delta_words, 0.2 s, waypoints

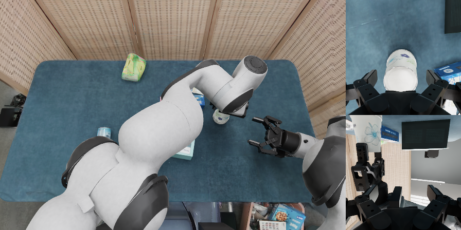R 306 691 210, -95 0 33, -33 -1 -95, 85. L 234 767 322, 0 100 -1, -97 0 26, 85. Camera 857, 1 93 36, 100 -1 0

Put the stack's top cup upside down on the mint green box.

R right 0 L right 2 down 1 away 2 tipaway 0
